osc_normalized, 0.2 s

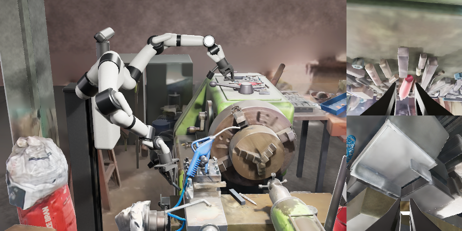R 324 -220 -262, 30 -22 -93, 60 80 0, 9. L 589 404 44, 53 12 -84, -22 98 0, 19. Camera 494 -1751 610, -10 93 -34, 99 11 0

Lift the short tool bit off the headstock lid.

[-0.007, -0.003, -0.012, -0.004, -0.007, -0.002, 1.00, 0.002, 0.005, -0.003, -0.001, 0.004, -0.001, 0.55]
